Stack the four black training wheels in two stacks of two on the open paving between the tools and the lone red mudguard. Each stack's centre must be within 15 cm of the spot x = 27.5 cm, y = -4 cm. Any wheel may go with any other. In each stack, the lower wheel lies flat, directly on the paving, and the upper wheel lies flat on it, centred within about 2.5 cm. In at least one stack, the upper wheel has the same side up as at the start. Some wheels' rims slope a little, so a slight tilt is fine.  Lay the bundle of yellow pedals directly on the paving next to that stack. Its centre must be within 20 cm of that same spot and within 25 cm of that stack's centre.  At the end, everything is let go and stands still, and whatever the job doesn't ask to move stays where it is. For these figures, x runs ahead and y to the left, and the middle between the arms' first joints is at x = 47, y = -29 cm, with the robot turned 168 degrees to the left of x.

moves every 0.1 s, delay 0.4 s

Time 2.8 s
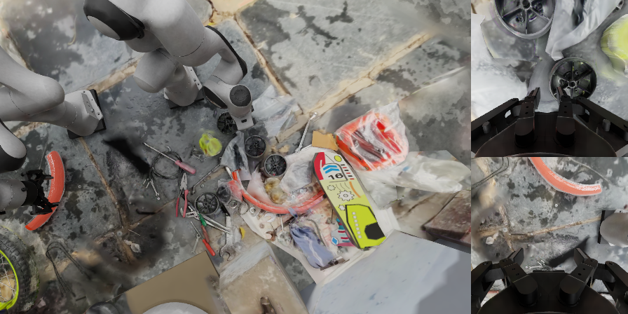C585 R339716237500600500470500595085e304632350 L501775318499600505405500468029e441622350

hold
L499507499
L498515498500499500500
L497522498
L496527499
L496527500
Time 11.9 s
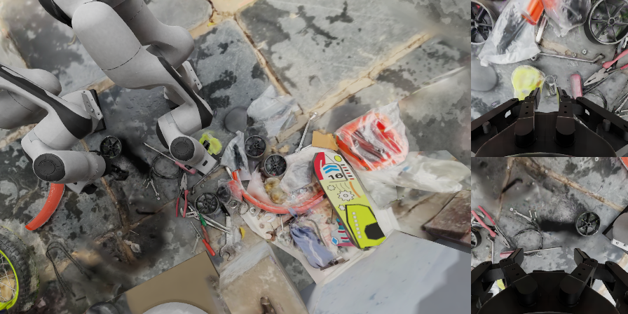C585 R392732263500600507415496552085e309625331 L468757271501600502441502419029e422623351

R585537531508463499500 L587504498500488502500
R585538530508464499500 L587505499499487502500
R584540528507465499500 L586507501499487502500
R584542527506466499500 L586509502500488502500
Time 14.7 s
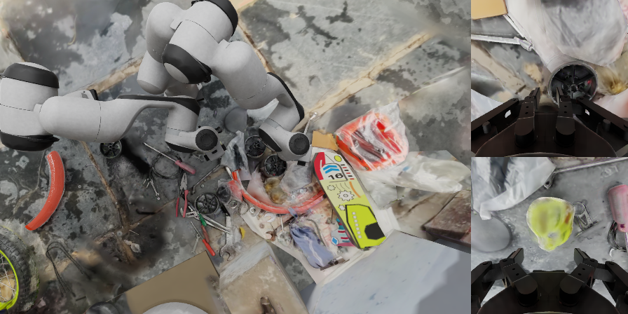C585 R465770293488597519415500448085e370649291 L549775276500600500477500403029e478638330

L498499501
L498500502
L498500502
L498500502
L498500501
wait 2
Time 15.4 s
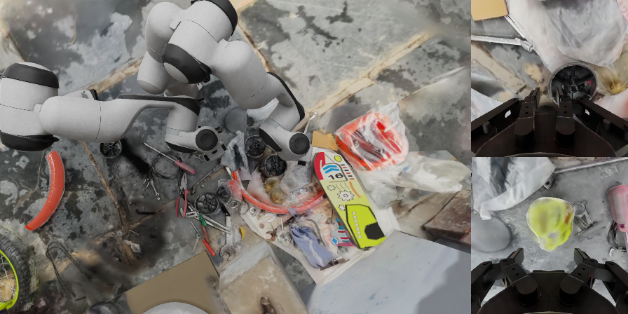C585 R465770293488597519415500448085e370649291 L549775276500600500477500403029e478638330

R497509500 L497508499500498500500
R495519501 L495515498500497500500
R493531503500499500500 L495522497499497500500
R494541504 L497528495499497499500
R496544506 L501530494498498499500
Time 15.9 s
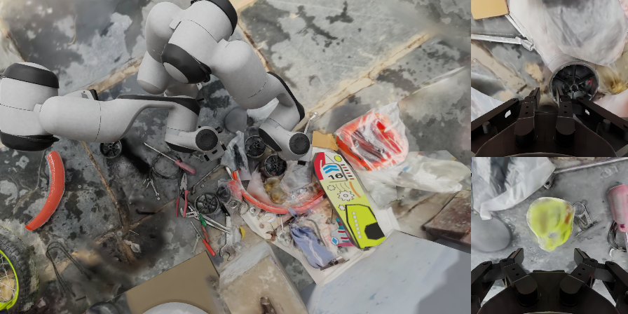C585 R465770293488597519415500448085e370649291 L548775276500600501478501403029e478638330

R498542506 L504530494
R500534505 L506525494
R502526503 L508521495
R503517502 L509515494
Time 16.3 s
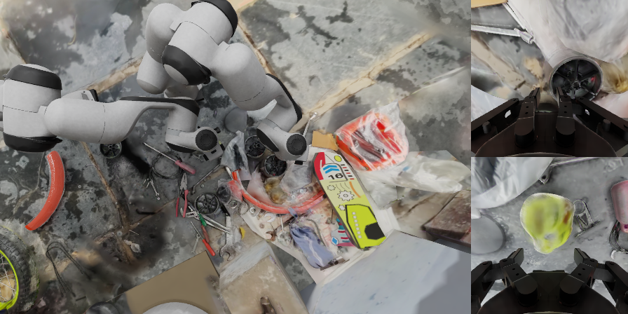C585 R462778294486597519415498447085e372651290 L545779277498600502480501402029e479638329

R503512501 L509512493
R504508500 L509510493
R504507500 L509509493
R503507499499501498460 L509510493499500497471
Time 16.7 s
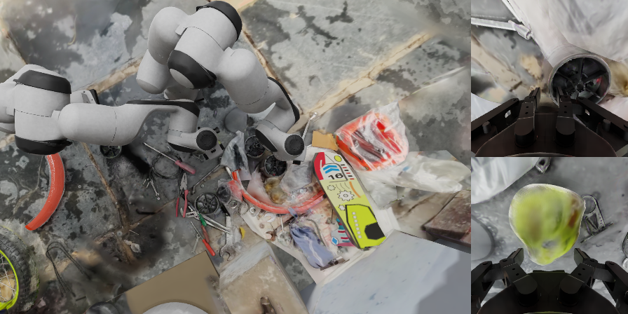C585 R461786296486597519416498446085e374655289 L545784277497600501481501402029e481640328

R503507500499501498460 L509510493499500497471
R503507500499501498460 L507510494499500498475
R503507500500501498460 L505508495499500499484
R502507500500502498460 L504505498500500500491
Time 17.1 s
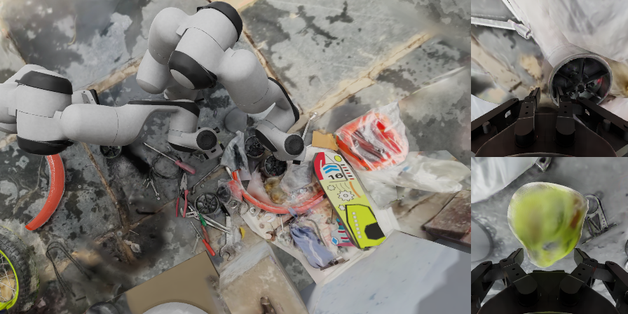C585 R461787296486597519416498446083e375655289 L545784277498600501481501402027e481641328

R502506500500501498460 L503506499500500500492
R502506500500501499460 L503506499500500500492
R502506500500501499460 L503505499
R502506500 L503505499
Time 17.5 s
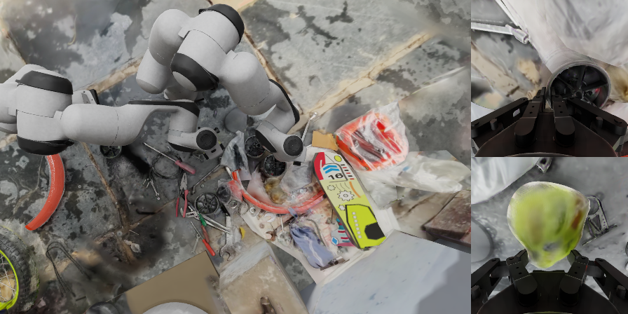C585 R462787296487597519416499446063e375655289 L546785275500600500481500402008e482642327

R502506500 L502505499
R502494500 L502494499
R502482500 L502482499
R495461497 L501459499
R487440494 L498437499500502501492
R462433485 L482419498500504501492
R438434478 L466409496500507502492
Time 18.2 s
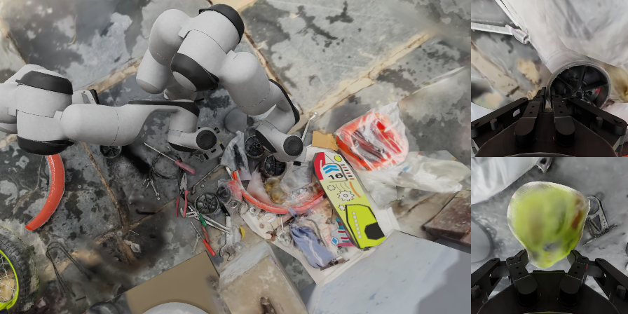C585 R462787296487597519416499446063e374655290 L547785275500600500481500402008e482641327

R416449471 L441418495500509502492
R404464467 L421433497500510502492
R399478468 L406455500500510502492
R400485470 L398472503501511502492
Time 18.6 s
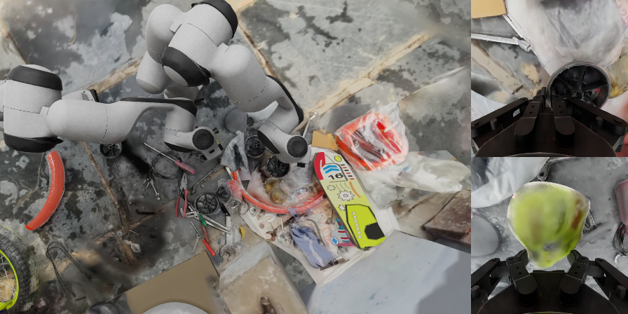C585 R460777293489598518415500447063e369649291 L548773273502600500480501402008e476637329

R404489472 L396484506501512502492
R406489472 L398489509501512502492
R408489470 L401491511500512501492
R409488469 L404491512500513500492
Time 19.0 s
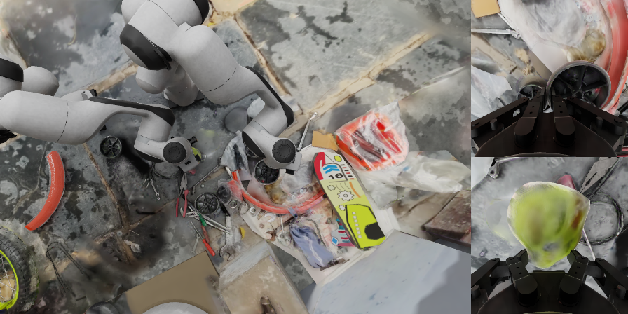C585 R433768280486597519415499447063e351635294 L527754266501600500470500405008e456627335

R410489469 L406491514500513499492
R411489470499501497490 L407492516499513498492
R413490470499501497490 L409492518499513498492
R414490471499500497490 L410493521499513498492
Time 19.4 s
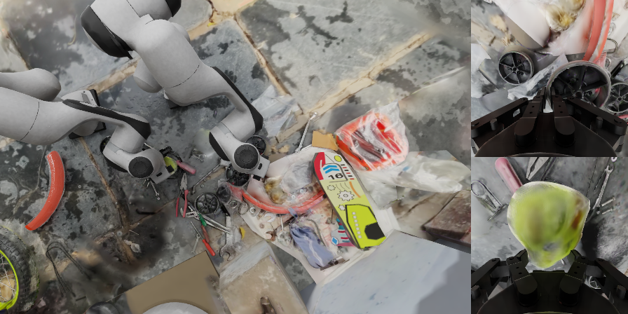C585 R410768271486597520415498447063e340629299 L502754264499600501461500408008e442623339

R415492470 L412493523499513498492
R414493469 L414494525500513498492e454512561
R415500468 L415494527500512498492e461514563
R416506469 L416494528500511498492
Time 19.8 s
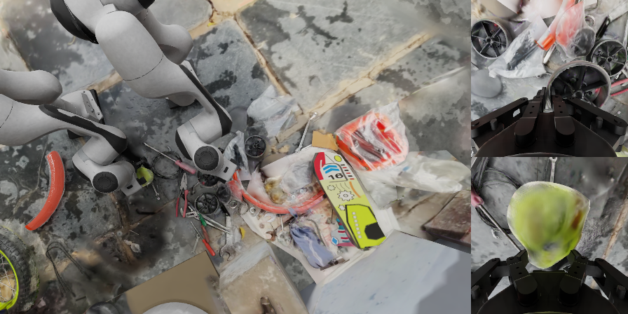C585 R381767259487597520415499448062e328625306 L470753263498600500447499415008e426623349

R425520473 L417495530500511498492
R435532477 L419496531500511498492
R457540485 L421496532500510498492
R475545492 L422497532500510498492
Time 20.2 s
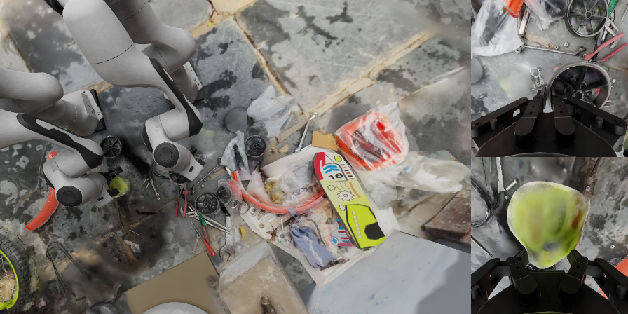C585 R359768249488597519415500448062e322624308 L446753266499600500437499422008e418624359

R490539497 L424498533500509499492
R497532499 L424499533500509499492
R499522497 L425500533500509499492
R499515495 L424501532500509499492e494510523
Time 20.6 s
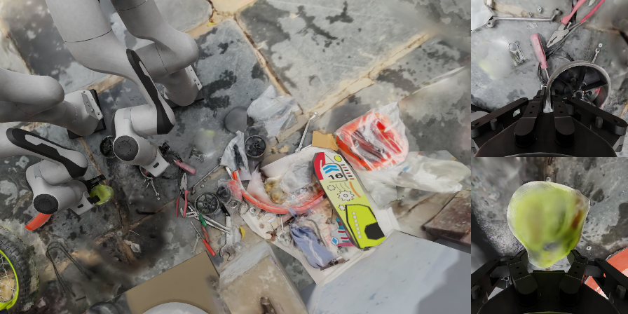C585 R340776242489598517415499448062e320625302 L418752271499600501427500432008e415627371

R499509493 L425509533500508500492e492506510
R499506493 L426517533501507500492
R498504494 L438533529502506500492
R498503495 L447547523502505501492
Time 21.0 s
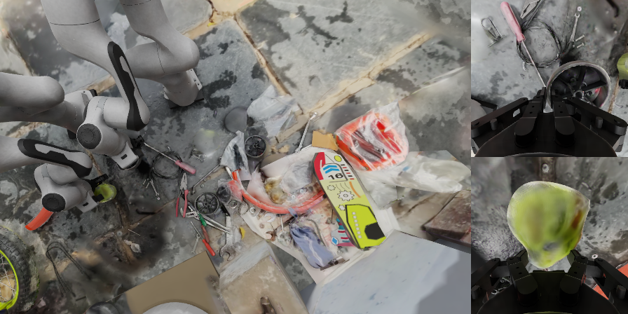C585 R338786243488598519415500447062e324628291 L390752280500600499419499442008e415629378

R498501495 L467552514503504501492
R498500495 L482552507504502502492
R498500495 L494542501505501502492
R498500495 L498533500505499503492
